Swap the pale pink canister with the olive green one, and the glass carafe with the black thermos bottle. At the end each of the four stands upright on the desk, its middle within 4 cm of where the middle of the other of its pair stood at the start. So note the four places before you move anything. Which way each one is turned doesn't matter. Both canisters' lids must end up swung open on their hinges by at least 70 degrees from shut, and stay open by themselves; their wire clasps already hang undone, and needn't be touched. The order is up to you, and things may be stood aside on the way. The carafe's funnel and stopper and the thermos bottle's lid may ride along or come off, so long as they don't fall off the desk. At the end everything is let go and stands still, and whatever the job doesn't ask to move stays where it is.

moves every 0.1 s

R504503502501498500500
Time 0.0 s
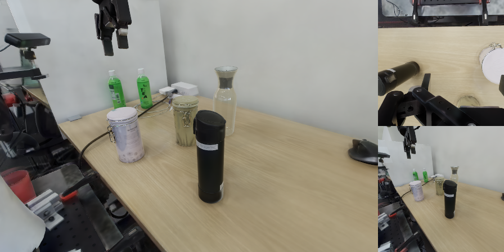C527 R455515371502596472434522571087e390422291

R507506504502495499500
R518515511506488499492
R528523515508481498492
R538532518511474498485
R545537520512470498492
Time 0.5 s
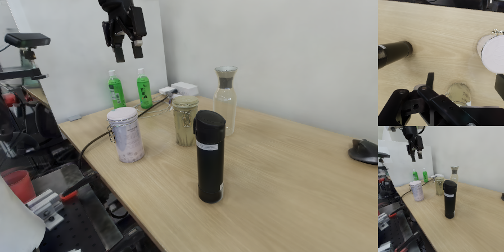C527 R463521378508598483422517560075e393422293

R547539521513468499485
R547540523513467500492
R546540524513466501485
R545540526513465502492
R543539527513466504486
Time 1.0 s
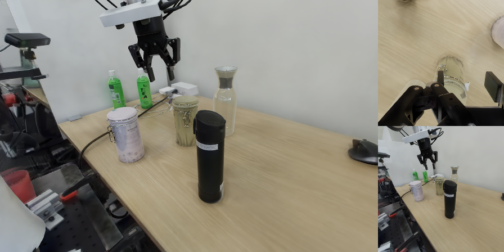C527 R480536386510599505404508526056e405420299

R540538528512467506492
R536532526510472506489
R533525526509476505500
R526516523507482503495
R519510519505487502500
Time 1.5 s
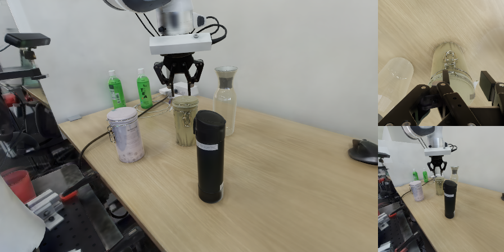C527 R491547392500598518400500496044e419421310

R512503514503492501500
R506499510503495500500
R503496507502497500500
R501495505
R502496504
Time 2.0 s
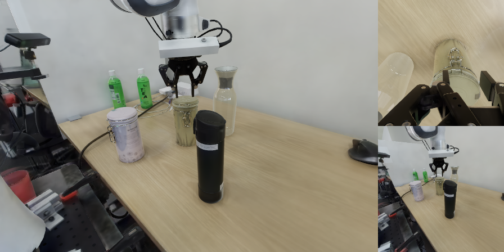C527 R493549394498598519400500490044e422421314

R502496504
R501496503
R501497502
hold
hold
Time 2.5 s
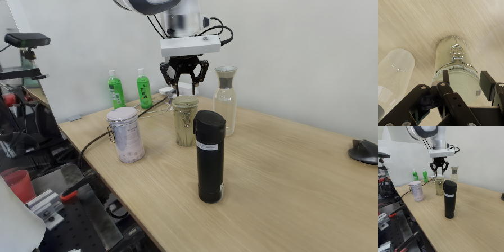C527 R494548395498598521401500489044e422421314

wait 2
R499504500
R500508500
R500518501500501500500
R501528501
R503533501500502499500
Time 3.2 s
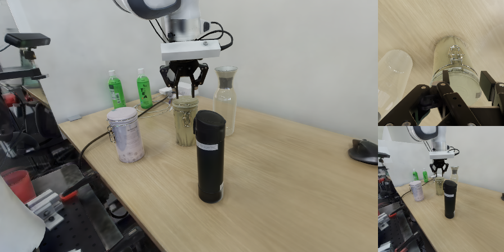C527 R494551395497598521401499490044e424422316

R503536501
R502531501
R501524503
R500514505
R500507507
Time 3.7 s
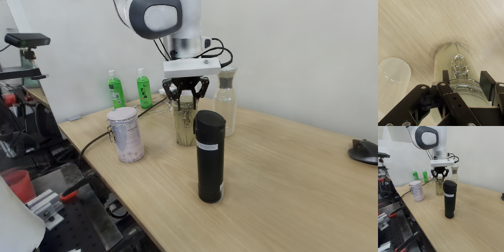C527 R494560396497598520400499491044e428424322

R500502507
R501501506
R501502505
R501502504
R501502503
R501502503
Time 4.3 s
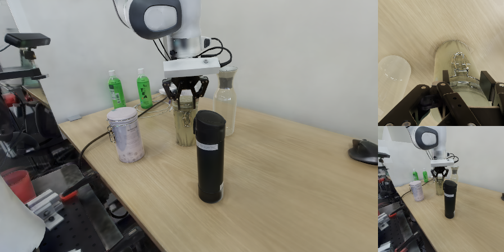C527 R494560397497598521400499490044e428424322

R501503502
R501503501
R501502499500501500460
R501501498500501500460
R500500498500501500460
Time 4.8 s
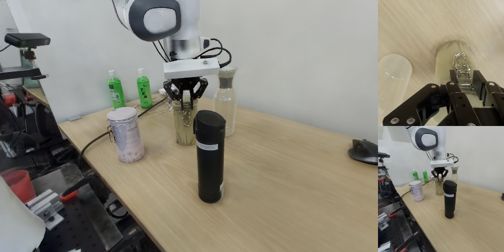C527 R494561398498598521400500490024e428425323

R500500499500501500473
R499500499500501500478
R499500499500501500478
R499498499498500500478
R500497499496500500490
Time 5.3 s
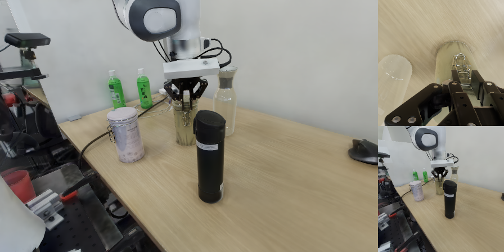C527 R494561398498598521400500491022e428425323

R500493500494498500490
R501490500491497499490
R501486501488495499490
R501484501486494499490
R501482502484494498490
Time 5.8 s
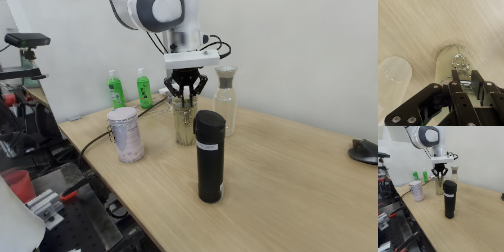C527 R494558398499599510401500487022e428425323

R502480504483494498490
R504478505481493497490
R506477507480493496490
R508477509479492494490
R508477510478492493490
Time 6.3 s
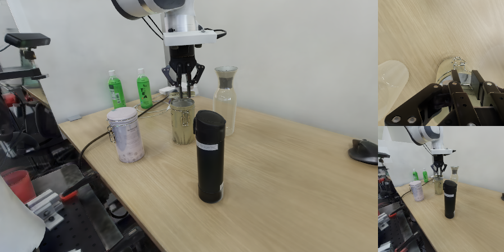C527 R493551400501599489402499479022e428426326

R508477512477492493490
R508477513476492492490
R509477514476492491490
R509478515476491490490
R508478517475491489490
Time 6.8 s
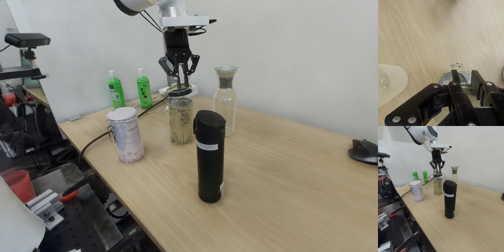C527 R492544404511592463405498468022e429430336

R508478517475491489490
R507479518475492488490
R506480519476492487490
R506481519476492486490
R505482518477492486490
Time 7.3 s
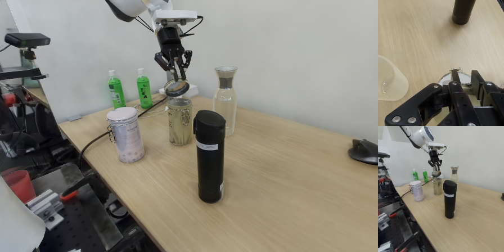C527 R490539410525577442409498458022e428438349

R504483518477492485490
R503484518478492485490
R502486517479492485490
R501488517480492485490
R500489516481493486490
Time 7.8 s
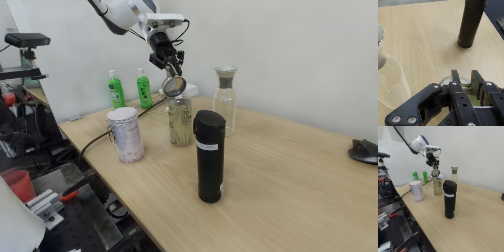C527 R487536416541557429414498449022e425448361

R500490515482493486490
R501492514484494487490
R501493514485494488490
R502495513486494489490
R502496513487494490490
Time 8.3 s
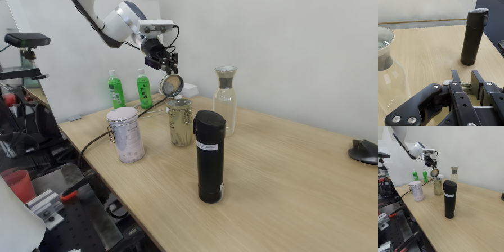C527 R484535419551540424417500445021e421457369

R503497511490495492490
R504498510492495493490
R506498508494496495490
R508498506495497496490
R509498505496498497490
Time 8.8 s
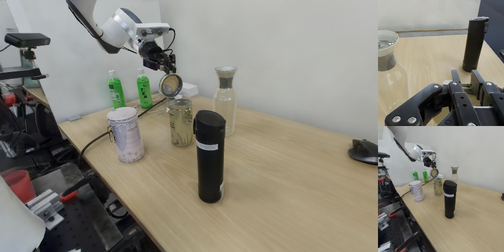C527 R483534421554533423418500442021e419461372

R509498504496498497490
R508499504497498497490
R506499504497498497490
R504499504498498498490
R504499503
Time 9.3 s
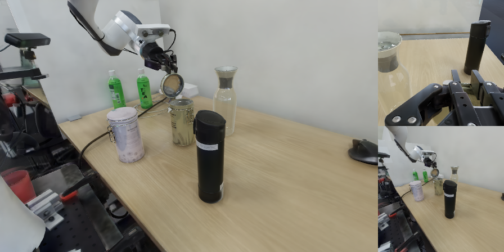C527 R484534422556530423419499442021e419463373

R504499502
R504499502
R504499502
R503499502
R502499502
R502499502
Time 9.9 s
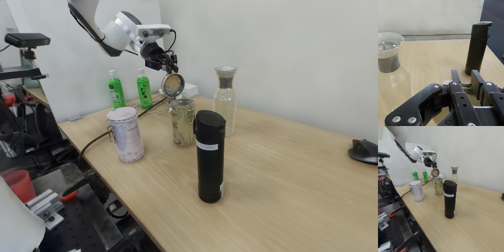C527 R485534422556529423419499441021e419463373

R501499501
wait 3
R500499501501500499522
R500499501501500499522
R500499501501500499522
R499498500500500499514
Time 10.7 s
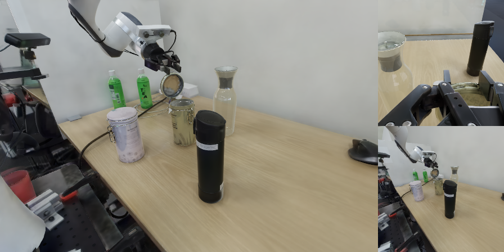C527 R485535422557529423420500440042e419464373

R499491498501500500500
R500486497503501502500
R501477493508501506500
R502468488513501510500
R501474479521501517500
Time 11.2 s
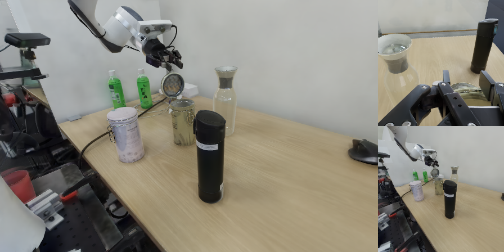C527 R487531424557536426420503440043e420459370

R498484469527501523500
R494496461531501527500
R490502455533500529500
R485506452533500529500
R482508452533499529500
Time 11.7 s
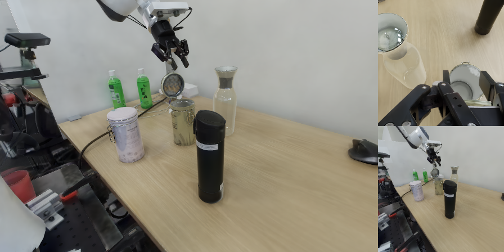C527 R492532419539577449419502441043e425437349

R480510453533499528500
R479510455534499528500
R478514460533500527500
R479517463533500525500
R478525470531500523500
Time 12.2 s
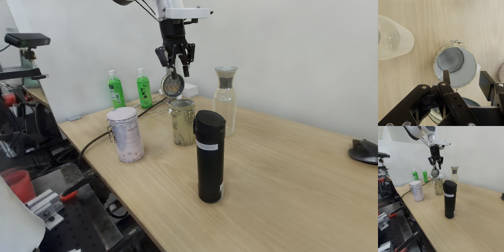C527 R491540409509599488419500441043e425425327

R477531476529500521500
R477532482524500518500
R478529487520500514500
R480519491514501510500
R483512495510501507500
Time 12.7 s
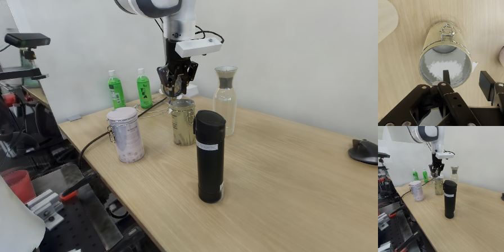C527 R487552405489598515419500441043e426424322

R486505497506500505500
R489501498504500504500
R490499497503500503500
R491499497502500503500
R491499497502500502500
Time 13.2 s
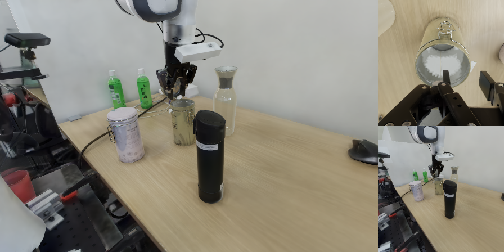C527 R486553405487598518420500441043e426424322

R491499497502501502500
R492498497
R494497497
R495496498
R496495499
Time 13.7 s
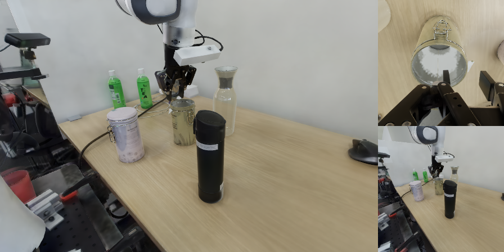C527 R484554405486597519419500441043e426424322

R497495499
R498495499
R499497499
R499498499
hold
